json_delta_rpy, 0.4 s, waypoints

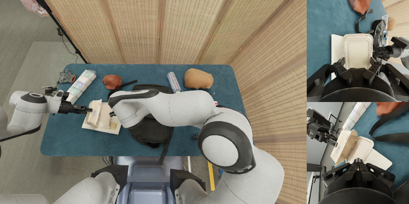R 413 265 66, -2 77 -64, 51 -54 -67, 1. L 410 407 85, 6 -74 -67, 1 -67 74, 85. Camera 224 -11 835, 36 2 -93, 8 -100 1

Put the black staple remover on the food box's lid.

{"right": {"position": {"x": -1.9, "y": -3.5, "z": 4.0}, "rotation": {"roll": -0.8, "pitch": -0.4, "yaw": 0.7}, "grip": 0.00}, "left": {"position": {"x": -6.0, "y": -6.8, "z": -6.1}, "rotation": {"roll": -0.7, "pitch": 1.1, "yaw": -0.6}}}
